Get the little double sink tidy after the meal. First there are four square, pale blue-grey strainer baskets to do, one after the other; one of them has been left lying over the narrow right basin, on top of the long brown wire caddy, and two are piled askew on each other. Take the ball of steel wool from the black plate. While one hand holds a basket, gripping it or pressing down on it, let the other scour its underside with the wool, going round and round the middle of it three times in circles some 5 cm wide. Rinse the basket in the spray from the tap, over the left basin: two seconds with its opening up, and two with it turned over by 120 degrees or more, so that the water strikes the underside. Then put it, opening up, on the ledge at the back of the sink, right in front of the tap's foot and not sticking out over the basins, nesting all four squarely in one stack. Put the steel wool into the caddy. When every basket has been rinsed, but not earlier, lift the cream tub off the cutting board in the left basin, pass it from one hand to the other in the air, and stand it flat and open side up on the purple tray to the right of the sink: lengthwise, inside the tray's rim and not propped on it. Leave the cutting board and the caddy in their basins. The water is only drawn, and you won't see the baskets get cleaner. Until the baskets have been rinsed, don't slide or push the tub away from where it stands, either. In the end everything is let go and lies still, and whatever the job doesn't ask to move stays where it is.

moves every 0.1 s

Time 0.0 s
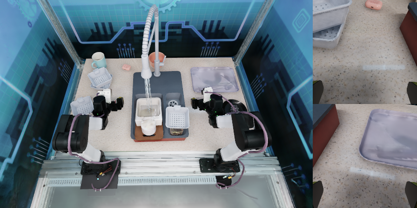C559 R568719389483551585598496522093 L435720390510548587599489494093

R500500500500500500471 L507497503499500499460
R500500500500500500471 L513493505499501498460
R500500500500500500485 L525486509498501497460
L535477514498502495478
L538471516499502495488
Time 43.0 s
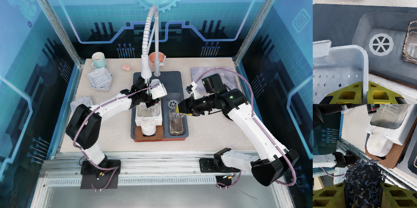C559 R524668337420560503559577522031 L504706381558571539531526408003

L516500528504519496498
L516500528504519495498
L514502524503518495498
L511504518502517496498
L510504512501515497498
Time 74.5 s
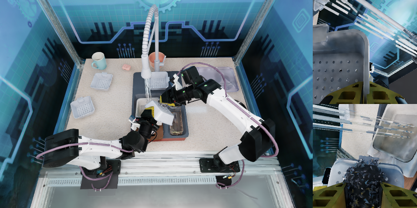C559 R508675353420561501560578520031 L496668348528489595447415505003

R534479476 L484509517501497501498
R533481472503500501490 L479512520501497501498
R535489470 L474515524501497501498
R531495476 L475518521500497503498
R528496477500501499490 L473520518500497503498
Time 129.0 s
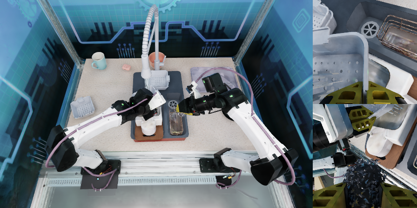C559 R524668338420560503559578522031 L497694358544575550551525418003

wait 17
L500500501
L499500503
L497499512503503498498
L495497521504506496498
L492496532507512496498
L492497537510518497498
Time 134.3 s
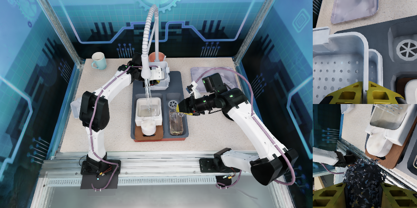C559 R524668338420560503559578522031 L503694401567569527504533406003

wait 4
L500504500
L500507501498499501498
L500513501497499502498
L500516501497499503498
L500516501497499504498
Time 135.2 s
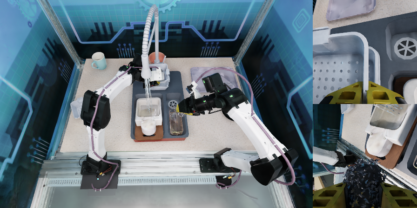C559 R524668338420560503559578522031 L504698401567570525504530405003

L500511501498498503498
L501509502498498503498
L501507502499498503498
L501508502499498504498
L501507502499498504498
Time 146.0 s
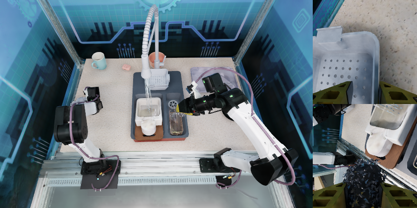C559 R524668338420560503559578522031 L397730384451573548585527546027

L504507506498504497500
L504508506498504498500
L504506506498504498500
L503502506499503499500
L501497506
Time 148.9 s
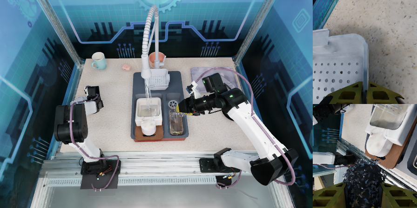C559 R524668338420560503559578522031 L400728386455573552587523543003

L549448516526503488498
L558449515527503484498
L559451513527503481498
L556452509527502479498
L555451507527501477498
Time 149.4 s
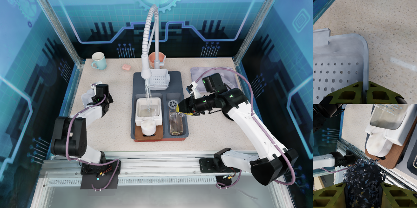C559 R524668338420560503559578522031 L421713391470562572592498540003

L553449505527501476498
L552448504527501475498
L549447501527501475498
L547446499526501474498
L544446497525500473498
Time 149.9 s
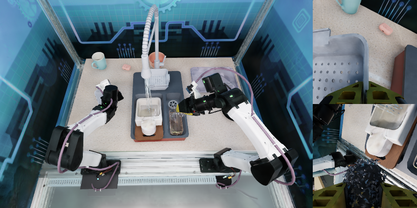C559 R524668338420560503559578522031 L441700391488548587589466531003

L541445495525499472498
L537445493524498472498
L534446491523497471498
L531447489522497470498
L530448487522497469498
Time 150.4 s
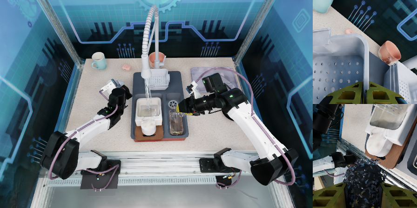C559 R524668338420560503559578522031 L458687389501531595575437520003

L528451484520497468498
L526453482519497467498
L524455480517497466498
L523457478516498465498
L522460476514498464498
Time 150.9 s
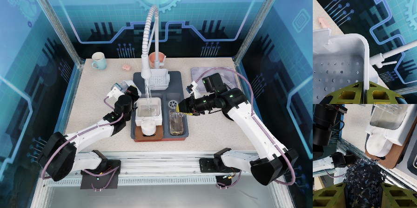C559 R524668338420560503559578522031 L472678383510516598551415508003

L521463475513499463498
L520466473511500463498
L519468471510500462498
L519472469508501462498
L518475468507501462498
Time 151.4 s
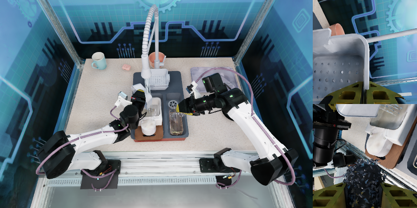C559 R524668338420560503559578522031 L484672372518503598518402500003

L516480467504502463498
L515484467502502463498
L515490465500503464498
L513493466499503465498
L507495476499502473498
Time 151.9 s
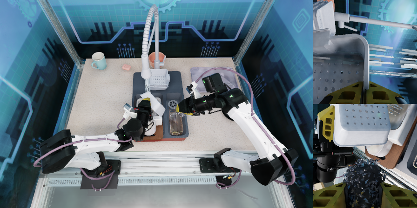C559 R524668338420560503559578522031 L493670359524495597483402500003

L503495480498501476498
L502495482498501478498
L504497480498502480498
L504499482498502482498
L502498487498502486498
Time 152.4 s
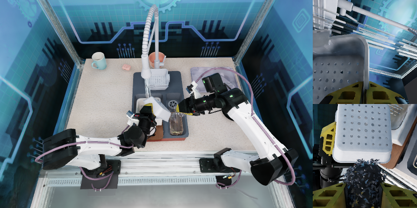C559 R524668338420560503559578522031 L495670352526493596464407503003

L500497489499501487498
L500497489499501488498
L501499488498502489498
L502499488498503489498
L501499488498502490498
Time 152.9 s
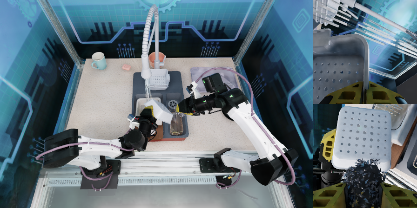C559 R524668338420560503559578522031 L495670349526492596455411505003

L501499490499502491498
L500499493499501493498
L499499495499501495498
L499498496499501495498
L500498496500501496498
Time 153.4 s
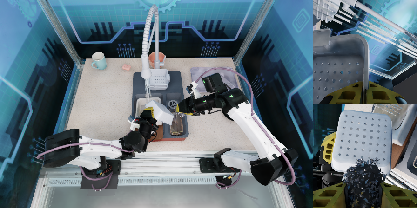C559 R524668338420560503559578522031 L496670348526492596452412505003

L500498496500501496498
L500498496500501497498
L500499498
hold
hold
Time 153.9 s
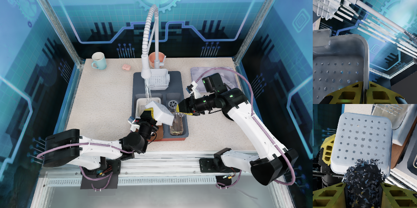C559 R524668338420560503559578522031 L496670347527491596450414506003

hold
R493504505
R486509510500500501490
R478519518501501502490
R472528525501501503490
R478523523501502503490
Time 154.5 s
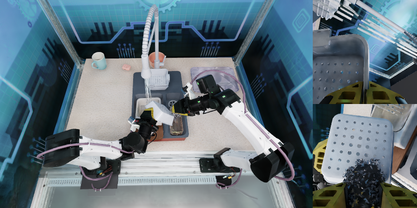C559 R519674340420560500558578521031 L496670347527491596449414506003

R482522526503502503490
R485524527504502503490
R482522530503501502490
R480518531
R474504528 L501496500
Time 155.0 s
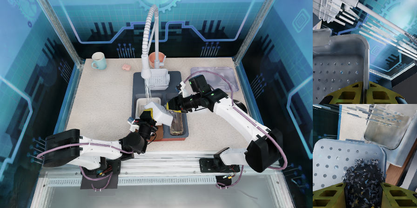C559 R514682349419558502558579520031 L495671347526492596451413506003

R468491523 L502494499
R466473507503500501490 L503494499
R469462493502500502490 L503494499
R483466480 L503494499
R497475472 L503494499
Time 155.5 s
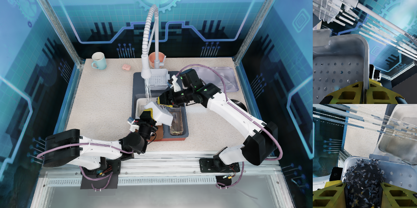C559 R504673351418557505557579524031 L495671347525492596451413506003

R513489469 L503494499
R520497469497499499490 L502495500
R526517480497500498490 L501496500
R529532490496499498490
R523532495495499498490
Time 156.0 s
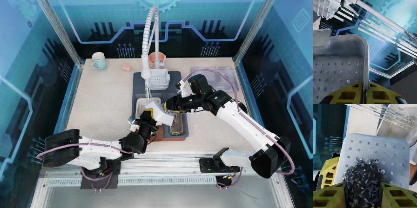C559 R513674344418557507557579521031 L496670347527491596449414506003

R511529504497497499490
R502525511499495500490
R493521518500495501490
R486520523499496501490
R476506520500496501490
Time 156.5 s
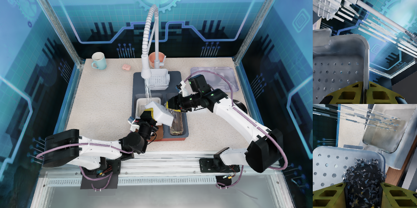C559 R514682351420559505559578518031 L496671347527492596451413506003

R469491517501496502490
R467472503502496503490 L500497500
R468462490502497503490 L500497500
R482467477
R496476469
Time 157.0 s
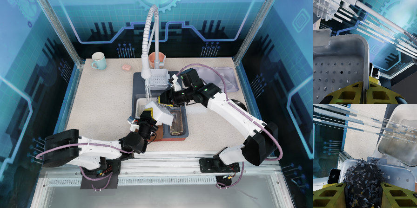C559 R505673352418557507557579524031 L495670347526491596450414506003

R511490466496499499490
R519499466496498499490
R525519476495499498490 L501503500
R529535486494499498490 L501505500
R521534491494498497490 L500505500
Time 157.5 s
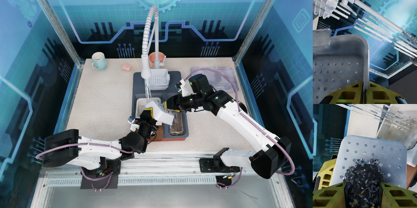C559 R513673345418557509557579522031 L495669347526490596448415505003

R510533501495496498490 L500505500
R501528509498494500490 L500505500
R493525516497494500490 L500504500
R487524520497495500490 L500504500
R476508517498495500490 L500504500
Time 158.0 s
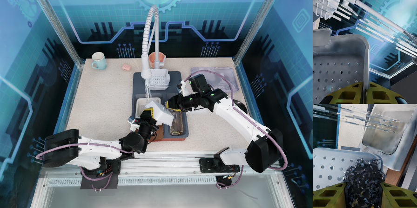C559 R514682351420559506559578519031 L496669347526491596450413506003

R468491514500495502490 L500502500
R466473501501496503490
R468464487501497502490
R482468475500498502490
R495476467497498501490
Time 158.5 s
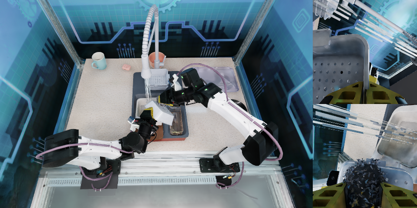C559 R505672353418557508557578524031 L495669347526490596449414505003

R510492464495498500490 L500503500
R518501464495497499490 L501504500
R525521474494498498490 L500505500
R529534484494498498490 L500506501499500503498
R521534489493497498490 L499504501
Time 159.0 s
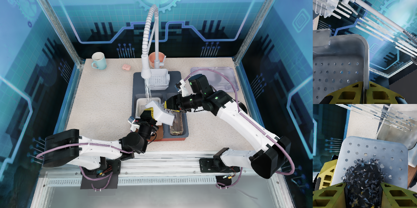C559 R513673345418557509557579522031 L496669347527490596449414506003

R511532501495496498490 L499503501
R502527510497495500490 L499502500
R493523517498495500490
R487521521498496500490
R480508517500496501490 L498499501
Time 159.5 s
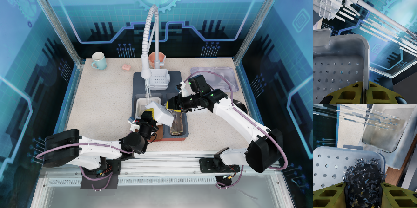C559 R514683350420560505560578518031 L496671347528492596452413507003

R478495513502496502490 L498496500
R478487510503496503490 L498494500501499496498
R478486507503496503490 L499494500501499497498
R481489506502497502490 L498494501501499497498
R481488504 L499495500
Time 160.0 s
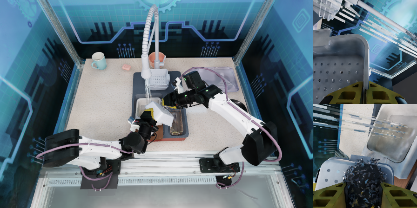C559 R509680354419559504558578521031 L496671347527492596451413506003

R480486502 L500496500
R483489500 L500497500
R488495499
R492500498
R493501499
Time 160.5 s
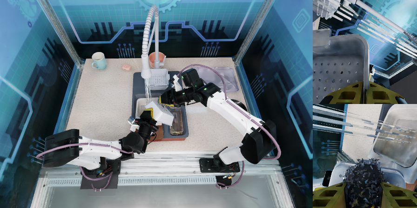C559 R506677354419558505557579523031 L495670347527491596449414506003

R493501499
R493501499
R494502498
R496502498 L502500500
R497501497 L503500499
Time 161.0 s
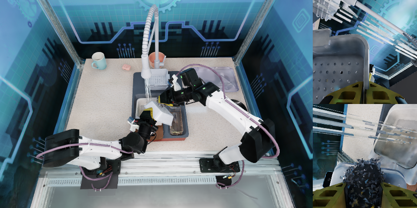C559 R505677355419558505558579522031 L495670347525491596449414505003

R498501497 L503499499
R498501497 L503499499
R499501497 L503499500
R499501497 L503499500
R499501497 L503499500
R499501497 L503499499
R499501497 L503499499
R499501497 L503499499
R499501497 L502499500
R499500498 L502499500
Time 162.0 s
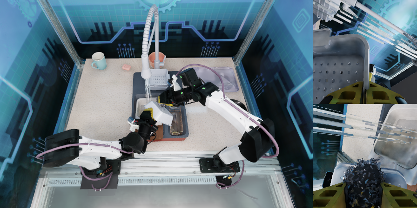C559 R505677355419558505558579522031 L495670347525491596450414505003

R499500498 L502499500
R499500498 L502498499
R499500498 L502498499
R500500498 L502498499
L502498500
L501498500
L501498500
R504497501 L502498500
R508493504 L502498499
R518487501 L501498501
R528481498 L499498503
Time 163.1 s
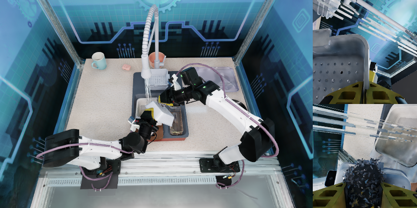C559 R505676354419558503557579522031 L496670347528491596450413506003

R536481488500501499490 L491501512500498498498
R540480478502502498490 L483503520501495498498
R534482480504502498490 L479505520500493498498
R535486478504503497490 L472507524500492498498
R537495478503504496490 L466510528501492498498
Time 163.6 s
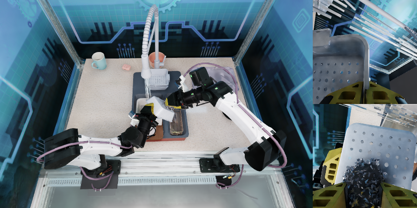C559 R514668345418557499555580523031 L496667353531487594449414505003

R534501484502505495490 L466512525500491498498
R531503484501504495490 L463514522500491498498
R527502490502505495490 L465515517500492498498
R526502495504506496490 L464519517499492500498
R523500500505506496490 L467520513498491500498
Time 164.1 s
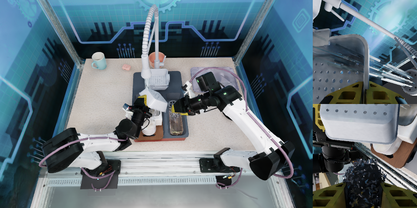C559 R519668337419558495556580521031 L488666362528482594446416499003

R520500505506506497490 L471519509497492500498
R517501509506506497490 L472519507497492501498
R516500511506507497490 L470521508497492501498
R516500511506507497490 L471521506496491501498
R515500511507507498490 L472520505496492500498
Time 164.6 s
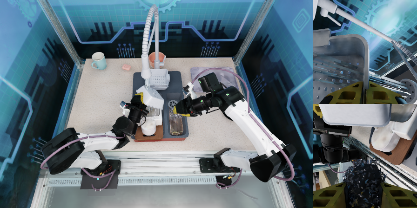C559 R522668336419559496557580520031 L484666366527479594446416497003

R513500509506506498490 L473519504496491500498
R509501506505504497490 L474520503496491500498
R505502506503503497490 L474520503496491501498
R502503505502502498490 L474520503496491501498
R501501504 L475521503496491501498
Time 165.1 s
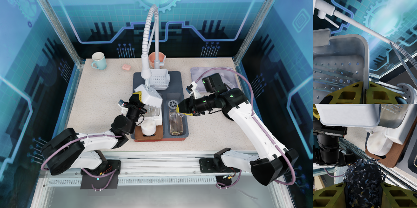C559 R524668337420561502560577522031 L482666367527478594446416496003

R500500502 L477520501496491500498
L478520500495491500498
L479521500495491501498
L478522500495490501498
L478522500495490501498
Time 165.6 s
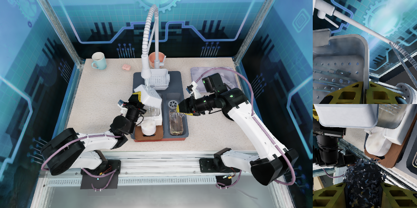C559 R525668337421561503560577522031 L481667367528478594446416497003

L479518501495490500498
L482511503496491499498
L486505503498492499498
L489503502498493499498
L493502501499495500498
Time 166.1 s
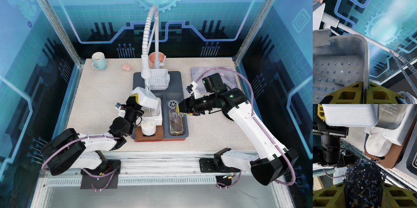C559 R525668338421561503560577522031 L477671367521482596446416496003

L496501500
hold
hold
hold
hold
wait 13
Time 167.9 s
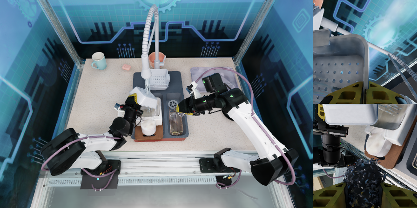C559 R524668338421561503560577522031 L476671368519482597446416495003

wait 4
L501500500500501501498
L503498501500501507498
L505497502499501512498
L508498503499501520498
L512498505498501526498
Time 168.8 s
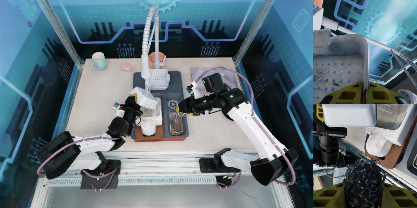C559 R524668338420561503560577522031 L477670367523483596455411495003

L515497507498501529498
L517495507499502530498
L517498507499502531498
L516500507499503532498
L516500506499503533498
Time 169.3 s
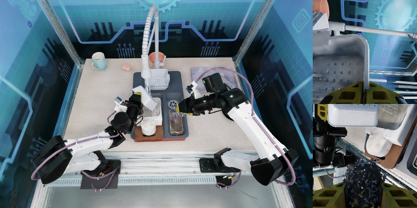C559 R524668338420561503560577522031 L482669368530493595488401496003

L516499506500504532498
L516499506500504532498
L515500505500505531498
L515500504501505531498
L515501504501506531498
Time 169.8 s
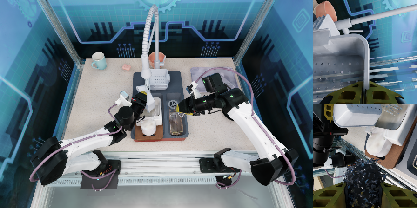C559 R524668338420561503560577522031 L488671368538505593524403495003

L514501504502506531498
L514502504502507530498
L514504504502507530498
L515507504501508531498
L515509504501508531498
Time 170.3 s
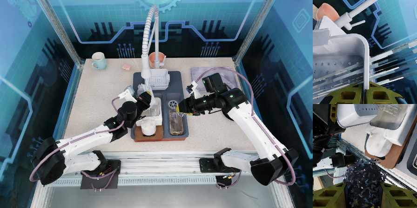C559 R524668338420561503560577522031 L493671368543515589554417488003

L515511504501509531498
L514513502501510531498
L514513501502510531498
L513513501502511530498
L512513500502512530498
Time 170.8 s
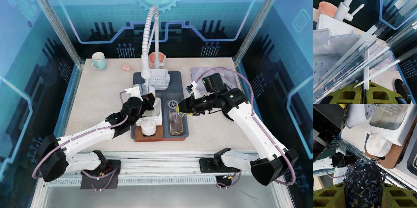C559 R524668338420561503560577522031 L497676367547529583577440477003

L512514499502513530498
L510513498503513529498
L509514498503513529498
L508514497503514528498
L508514497502514528498
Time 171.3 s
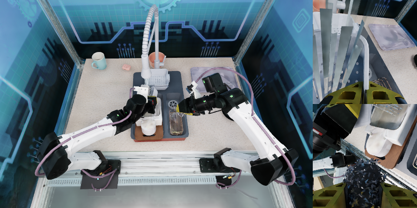C559 R524668338420561503560577522031 L499681365550542576586468462003

L507514496502515528498
L505514496502516527498
L504515495502516527498
L502515495502517527498
L501515496502517526498
